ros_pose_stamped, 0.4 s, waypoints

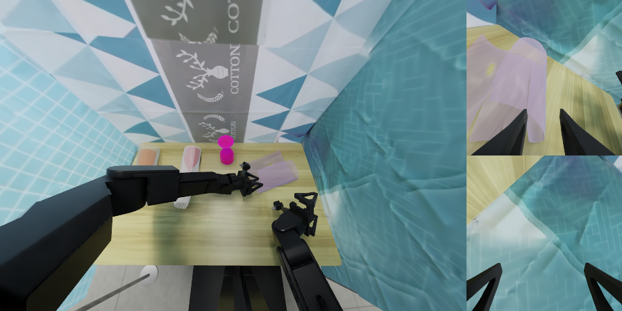R 297 -269 164, 50 -84 -20, 63 21 74, 99. L 414 -91 85, 15 -94 -30, -85 -28 45, 38. Base. Camera 220 25 667, 50 0 -87, 0 -100 0
right_pose: {position: {x: 0.2971, y: -0.2686, z: 0.1641}, orientation: {x: 0.628, y: 0.451, z: -0.054, w: 0.632}}
right_gripper: {position: 0.0990}
left_pose: {position: {x: 0.4143, y: -0.0913, z: 0.0845}, orientation: {x: 0.723, y: -0.360, z: 0.343, w: 0.480}}
left_gripper: {position: 0.0384}
base: {forward: 0.0000, left: 0.0000, turn_left: 0.000}

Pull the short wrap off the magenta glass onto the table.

right_pose: {position: {x: 0.2973, y: -0.2681, z: 0.1641}, orientation: {x: 0.625, y: 0.454, z: -0.055, w: 0.633}}
right_gripper: {position: 0.1000}
left_pose: {position: {x: 0.4083, y: -0.0842, z: 0.0904}, orientation: {x: 0.721, y: -0.358, z: 0.344, w: 0.483}}
left_gripper: {position: 0.0402}
base: {forward: 0.0000, left: 0.0000, turn_left: -0.001}
